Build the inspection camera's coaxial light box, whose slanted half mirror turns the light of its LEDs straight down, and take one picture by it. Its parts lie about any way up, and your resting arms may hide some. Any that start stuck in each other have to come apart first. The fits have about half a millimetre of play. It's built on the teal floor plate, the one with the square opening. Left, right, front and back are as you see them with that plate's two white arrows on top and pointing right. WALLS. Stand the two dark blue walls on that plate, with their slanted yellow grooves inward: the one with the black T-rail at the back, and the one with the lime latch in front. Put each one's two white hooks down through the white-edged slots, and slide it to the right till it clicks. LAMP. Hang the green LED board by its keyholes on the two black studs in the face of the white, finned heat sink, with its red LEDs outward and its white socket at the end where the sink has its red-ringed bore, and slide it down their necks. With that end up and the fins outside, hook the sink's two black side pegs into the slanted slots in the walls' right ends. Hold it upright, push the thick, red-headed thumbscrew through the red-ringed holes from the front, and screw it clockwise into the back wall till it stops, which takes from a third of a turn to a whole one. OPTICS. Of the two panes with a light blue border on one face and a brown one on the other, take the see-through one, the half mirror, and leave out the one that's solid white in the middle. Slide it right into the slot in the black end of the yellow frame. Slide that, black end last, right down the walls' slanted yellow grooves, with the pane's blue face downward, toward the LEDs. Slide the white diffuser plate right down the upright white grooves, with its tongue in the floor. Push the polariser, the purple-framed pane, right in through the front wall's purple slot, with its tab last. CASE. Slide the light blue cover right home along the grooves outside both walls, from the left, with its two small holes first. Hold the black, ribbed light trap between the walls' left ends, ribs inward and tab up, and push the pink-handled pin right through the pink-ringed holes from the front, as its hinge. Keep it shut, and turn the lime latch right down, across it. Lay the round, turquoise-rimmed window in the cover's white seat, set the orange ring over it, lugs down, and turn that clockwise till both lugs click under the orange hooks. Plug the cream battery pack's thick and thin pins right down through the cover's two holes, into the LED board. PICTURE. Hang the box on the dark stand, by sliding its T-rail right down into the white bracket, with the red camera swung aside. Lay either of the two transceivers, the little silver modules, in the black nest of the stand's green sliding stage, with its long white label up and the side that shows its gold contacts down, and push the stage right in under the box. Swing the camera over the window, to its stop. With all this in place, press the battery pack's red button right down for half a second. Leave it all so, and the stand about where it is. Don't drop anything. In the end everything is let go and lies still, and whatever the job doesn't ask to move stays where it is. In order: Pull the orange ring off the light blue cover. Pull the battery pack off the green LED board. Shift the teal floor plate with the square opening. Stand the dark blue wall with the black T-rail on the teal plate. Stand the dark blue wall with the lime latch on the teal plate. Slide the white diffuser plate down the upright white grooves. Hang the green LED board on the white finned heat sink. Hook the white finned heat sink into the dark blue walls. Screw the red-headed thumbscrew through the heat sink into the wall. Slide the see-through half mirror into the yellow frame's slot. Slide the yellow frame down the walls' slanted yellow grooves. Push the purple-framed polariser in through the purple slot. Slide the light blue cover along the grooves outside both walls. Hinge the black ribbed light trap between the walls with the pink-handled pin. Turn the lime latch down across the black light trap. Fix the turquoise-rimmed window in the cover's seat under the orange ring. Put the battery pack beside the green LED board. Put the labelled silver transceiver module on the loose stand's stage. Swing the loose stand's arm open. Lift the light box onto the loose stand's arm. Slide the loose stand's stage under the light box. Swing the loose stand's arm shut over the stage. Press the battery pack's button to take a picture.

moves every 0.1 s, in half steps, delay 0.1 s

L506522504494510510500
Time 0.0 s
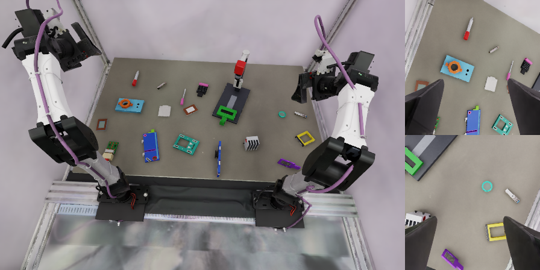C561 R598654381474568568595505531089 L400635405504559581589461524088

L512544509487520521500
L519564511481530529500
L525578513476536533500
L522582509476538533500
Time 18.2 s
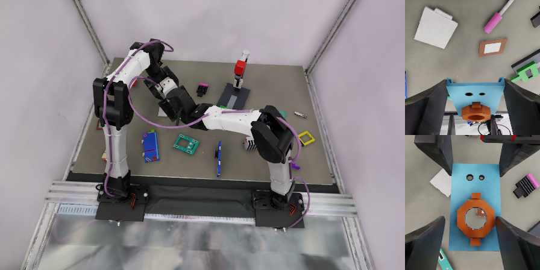C561 R475683389462550578579474555068 L467691407522597514580474554073

R501502516
R501502516
R503502516
R503502514
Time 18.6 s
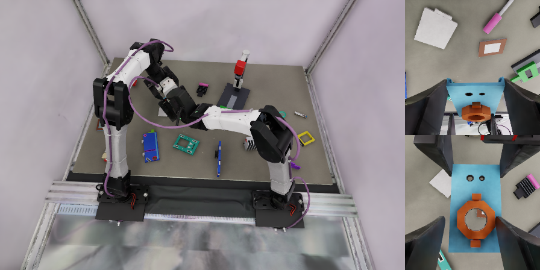C561 R475683390461549578579474555068 L467691407522597514580474554073

R502502508
hold
R500506496
R500506496
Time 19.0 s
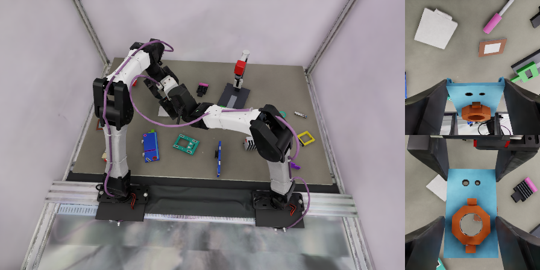C561 R475683391461547579579474555068 L467691407522597514580474554073

R502508496
R500506496
R500504496
hold
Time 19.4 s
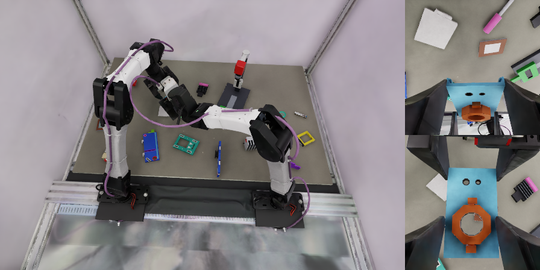C561 R475683391461548579579474555068 L467691407522597514580474554073

hold
hold
R502502500498502498468
R502502500498502498468
R502502500498500498476
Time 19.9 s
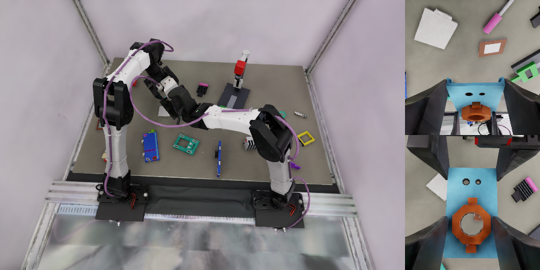C561 R476683391461548579579473555049 L467691407522597514581474553073

R502500500498500500487
R502500500498500500487
R500500498498500500487
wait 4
R500500498496490498490
R498500496494480496490
R498500496494470494490
R498500494492462490490 L504496500
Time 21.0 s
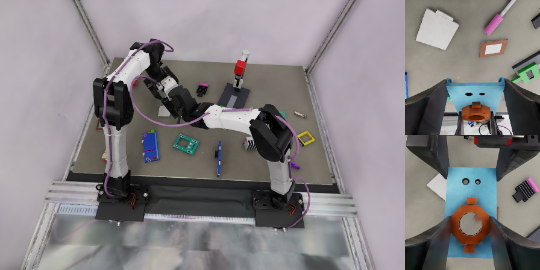C561 R475684391458549576577475558049 L466691407521597514581475553073

R500500490491454488490 L504496500
R499498488491448486490 L506496496
R499498486491444488490 L504496496
R499498484489444486490 L506496496
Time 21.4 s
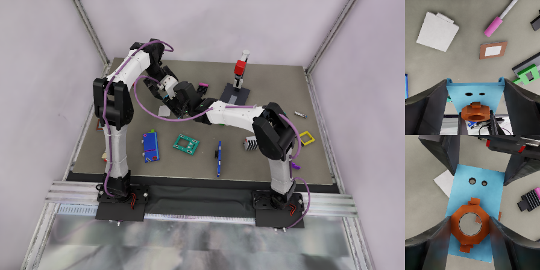C561 R475684392444555563561476575049 L466691408520597515581475553073

R499498484489442488490 L504496496
R499498484489444488490 L506496496
R497500484492444490490 L502498496
R495502486494448490490
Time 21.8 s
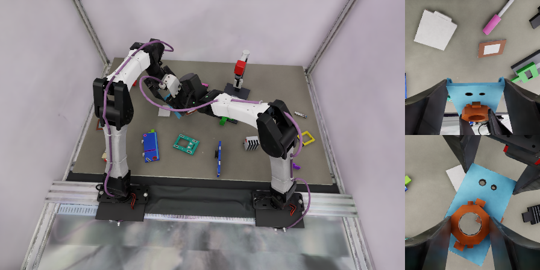C561 R475683391435560547544479587049 L467691407523596514580473553073

R494504490498458492490
R494504492500468494490
R494498492502480498490
R494494494502486498490 L498500504
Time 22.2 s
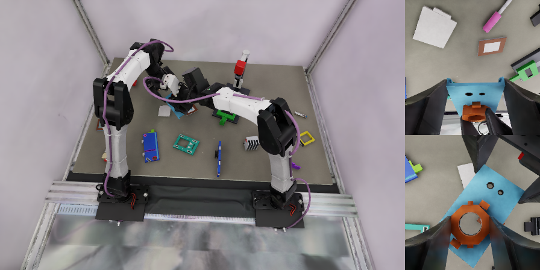C561 R475683389431563535530480593049 L467691406523597513580474554073

R494486496502490500490 L498500506
R492480496502492500490 L498498508
R490472496504494502490 L496498510
R488466497504494502490 L496500510
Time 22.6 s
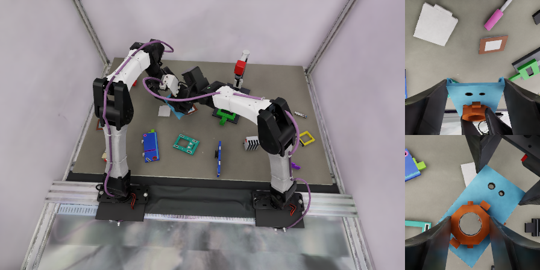C561 R475683389431565533528481594049 L468691406523597512580474554073

R490470498504494502490 L496502510
R492474502506494504490 L498502508
R490480502506494504490 L498502506
R490482504508494506490 L500502504
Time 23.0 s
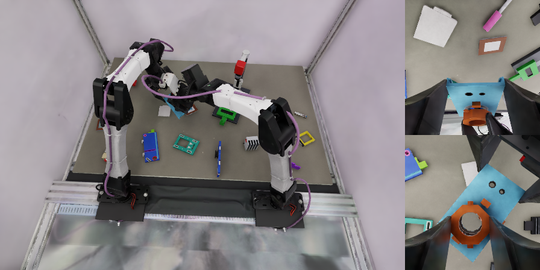C561 R476682388432566533528482594049 L467691407522597514580474553073

R488480505508494506490
R488478507508494506490
R488480507508496506490
R488480507508496506490
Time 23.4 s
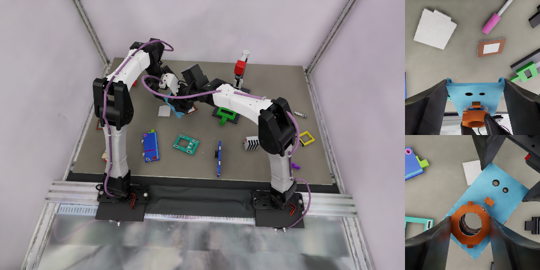C561 R476682388432566532527482595049 L467691407522596515580474553073

R490480508508498506490
R490482508506498506490
R492484506504500504490
R496488504
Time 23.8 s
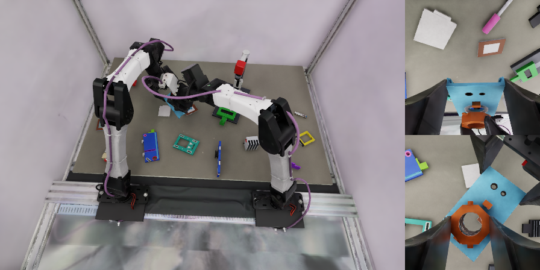C561 R475680389430564532526480595049 L467691407522596515580474553073

R498494502
hold
hold
R502502498
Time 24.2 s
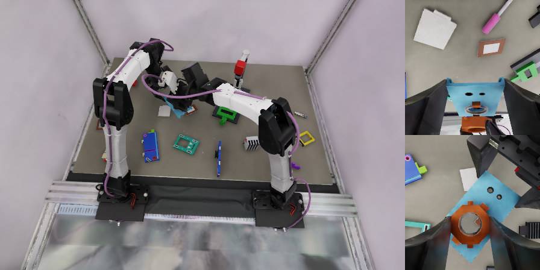C561 R474679389430563533526479594049 L467691407522596515580474553073

R502502498
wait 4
R502502498
hold
R528492507498510500490 L492502508
R555480515496518500490 L483502519
R581470524494526500490 L477500529500502500490
R601462523494532502490 L471506527500508502490
R615458525492536502490 L465518518496514506490
R615462519492536500490 L462528506492520508490
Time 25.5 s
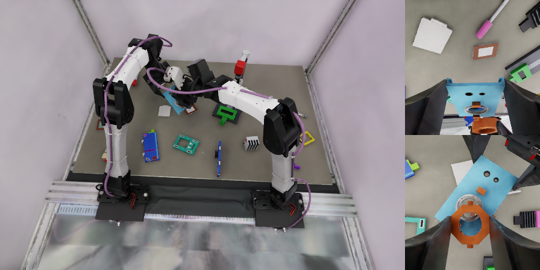C561 R484674393433562540536481591049 L465688412522596518581472552073

R611474513490536500490 L460528498493530512490
R611488509488538501490 L456528496495536514490
R602500503486536501490 L456526492497536514490
R554526503486526505490 L451526490497538514490
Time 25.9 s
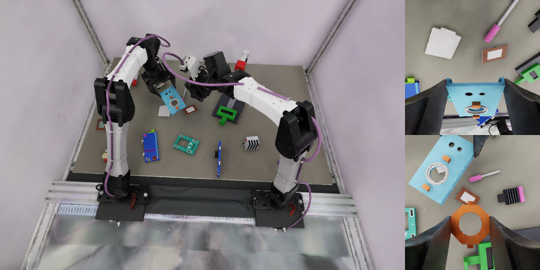C561 R498668397439562549551483584049 L461690412520597514587475542073

R504550502490516506490 L452526492497538514490
R466570502490508508490 L452528492497540514490
R446582503494502510490 L452528494495542514490
R432590503494500510490 L450528492495542514490
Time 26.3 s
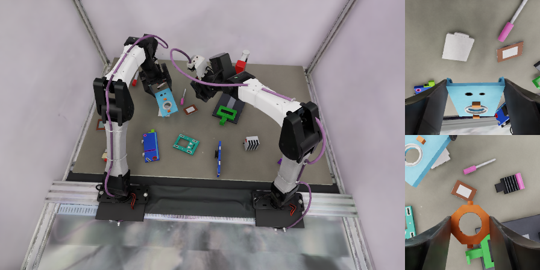C561 R497673398439561551556488582049 L456692411517598512594480527073

R430596499494498510490 L450526492495542514490
R432592495497498512490 L449528490495542514490
R432586491499498514490 L448530492493542514490
R433584487499496514490 L450534492493542514490
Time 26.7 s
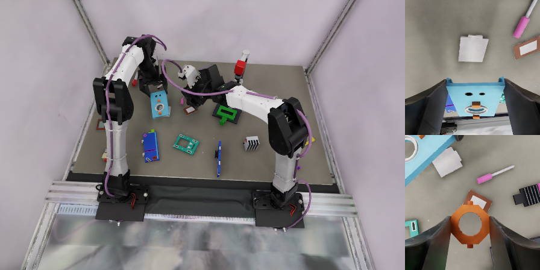C561 R487685396436560548554492584049 L451693411514598510598485510073

R433582483499496514490 L450542494491542514490
R435584479499496514490 L448548492491542514490
R439586475497496514490 L447550490491542512490
R443586471497496514490 L443560489489548515490
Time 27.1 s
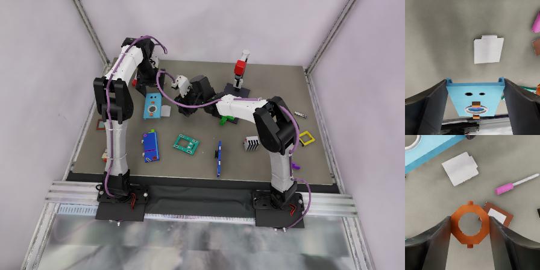C561 R478696393431557545552495585049 L446696411510599507599490493073

R444588469497496514490 L437568487489552515490
R463566474497498512490 L450560494490542510490
R475550481496498510490 L448564494490544510490
R485536487498500508490 L446564497490548510490
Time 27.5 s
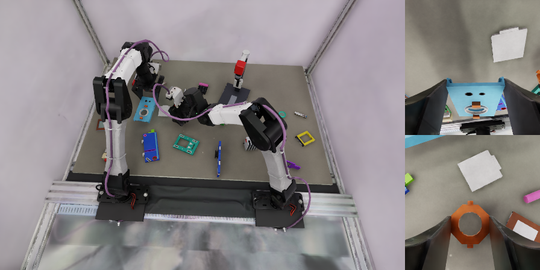C561 R471707389428555543550498586049 L440701409507600503597494475073

R492532494500500506490 L442572493491554512490
R498542490 L442572493488552511490
R501550486 L450562494490544508490
R505554486 L462554500492532506490
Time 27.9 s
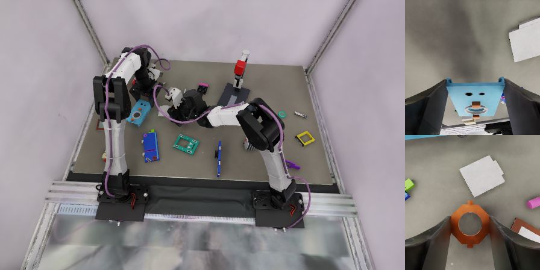C561 R470707390427552544551498586049 L434708408503600499589497455073

R503554486 L470548497492524504490
R503546488 L478540497492518504490
R503540486 L482544495492512504490
R505532486 L484546493492508502490
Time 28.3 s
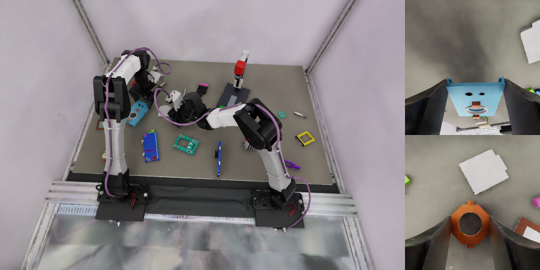C561 R469711390427552544550498586049 L432711409502600499585498447073

R505528486 L484546491492506502490
R505528486 L486546491492504502490
R505530486 L486546493492504502490
R503526488 L486548493492504502490
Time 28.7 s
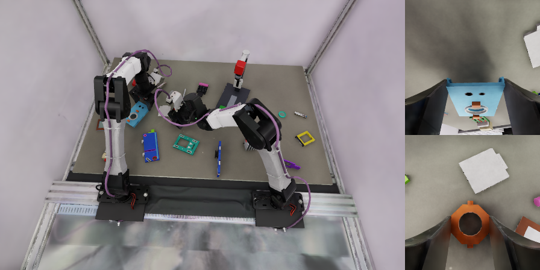C561 R470712390427552544551498586049 L432713409501600499585498447073

R502518492 L486544493492504502490
R500508496 L486538491492504502490
R502506496 L486532491492504502490
R502506496 L486528491492504502490
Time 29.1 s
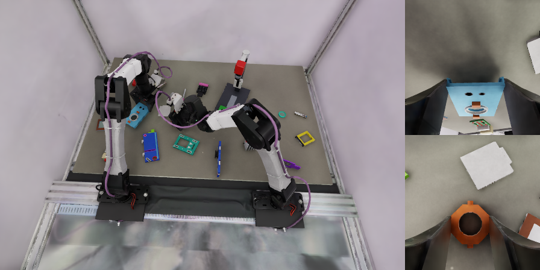C561 R470713389427552544551499586049 L432716409501600499585498447073

R502508496 L485526489492504502490
R502506496 L485526489490504502490
R502506496 L485524489490502502490
R502506496 L490518490492502502490
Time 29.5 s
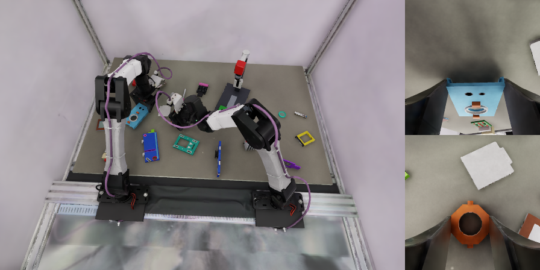C561 R470713389427552544550499586049 L431718409501600497584498446073

R502506496 L494506496
R502506496 L496506496
R502506496 L496504498
R502506496 L498504498
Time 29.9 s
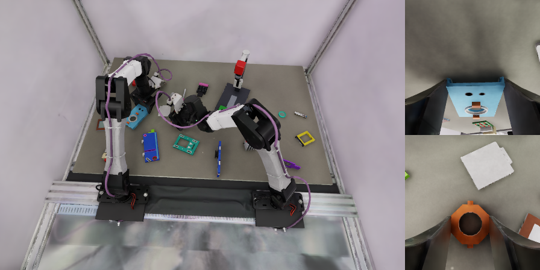C561 R470713389427552544550499586049 L430718409500600497583498445073

R502506496 L498504498
R502506498 L498504498
R502506498 L498504498
R502506498 L498504498
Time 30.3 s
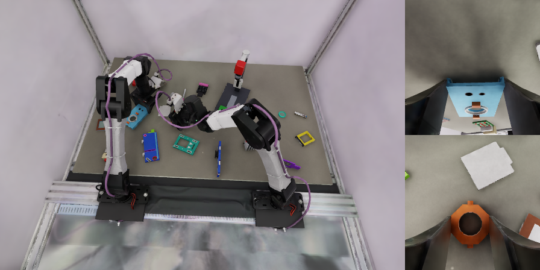C561 R470713389427552543550499586049 L430718409500600496583498445073

R502506498 L498504498
R502506498 L498504498
R502506498 L498504498
R502506498498500498520 L498504498500498500516
R502506498498500498520 L498504498500498500516
R502504498498500500518 L498504498500498500514
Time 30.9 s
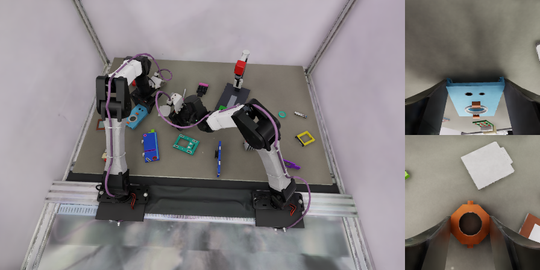C561 R470714389427553543550499586066 L430718408500600496584498445086

L500504498
L502504498
L504504498
L504504498
L504504498
L504504498
L502504498
L502504498
L502504498
L502504498
L502504498
L502504498
L504504498
L504504498
L502504498
L502504498
L502504498
R500478502 L502484498
R500458500 L504464498
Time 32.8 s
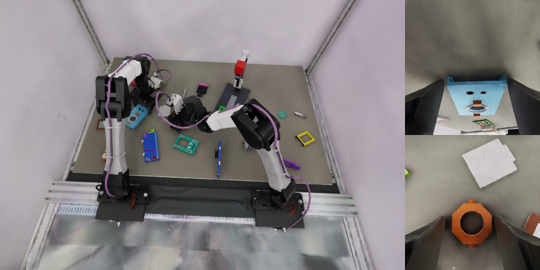C561 R470714388427553543550500586067 L429718408500600496584498445087

R500440502 L498446496
R500420502 L494430494502498498500
R496422506 L479418489508494496500
R489422515506500506500 L467412480514490493500
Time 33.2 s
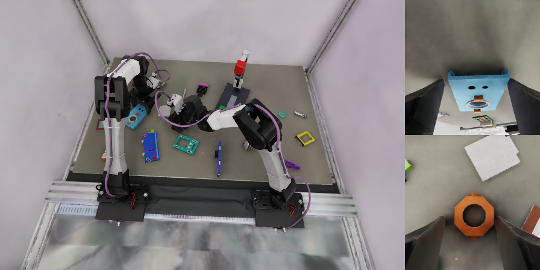C561 R472714386429559539550502587067 L427717407500600492585496447087

R481422521510500510500 L454408466518486493500
R477422525515502513500 L448398458526484493500
R477422527515502513500 L463398482532488492500
R477420527515502513500 L469408483536488492500
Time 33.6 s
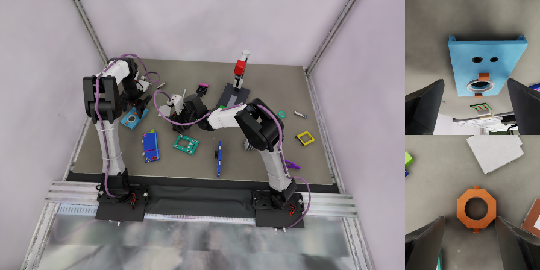C561 R473714385430560538550503587067 L416712396501599490590495457087

R477424527515502513500 L473422479536488492500
R481436523513502511500 L472436465534488492500
R489466513508502508500 L470438457534486492500
R496496506 L470440461538486494500
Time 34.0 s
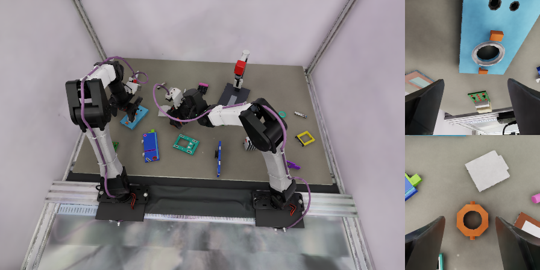C561 R470703388427553542550500587067 L410708386504600495594495465087

R500514502 L472444459540486494500
R500516500 L487448483534492496500
R500516500 L489456480534492498500
R502516498 L491464478534492498500
